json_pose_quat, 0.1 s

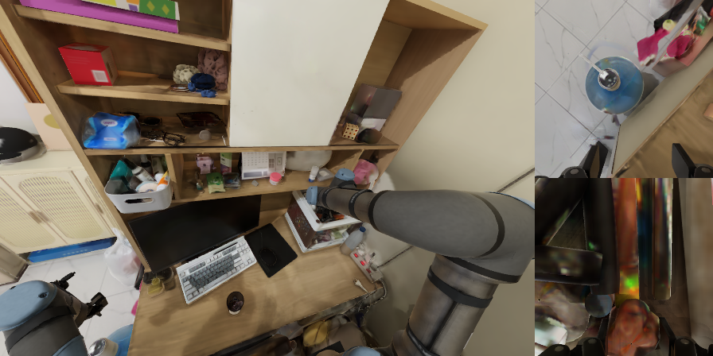R 544 -568 263, 5 0 -100, -99 14 -5, 45. L 334 379 222, 12 12 -98, 70 -71 0, 65. Camera 76 0 971, 72 -33 -61, -29 -94 15
{"right": {"position": [0.544, -0.568, 0.263], "rotation": [0.019, -0.657, 0.754, -0.014], "gripper": 0.045}, "left": {"position": [0.334, 0.379, 0.222], "rotation": [0.034, -0.921, -0.379, -0.082], "gripper": 0.065}}

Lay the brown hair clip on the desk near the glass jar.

{"right": {"position": [0.542, -0.567, 0.284], "rotation": [0.020, -0.657, 0.753, -0.014], "gripper": 0.006}, "left": {"gripper": 0.064}}
